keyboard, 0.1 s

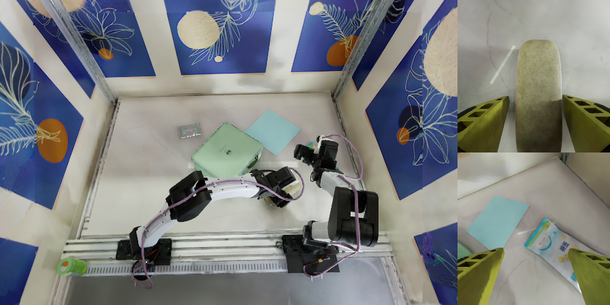R 326 895 518, 4 63 77, 95 22 -23, 93. L 190 949 367, 43 87 26, 53 -1 -85, 73. Camera 971, -2 86 50, 100 2 0

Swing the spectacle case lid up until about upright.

R> a14 r3 s11 k4 e2 j3 L> a3 r15 s3 i3 l5 x1
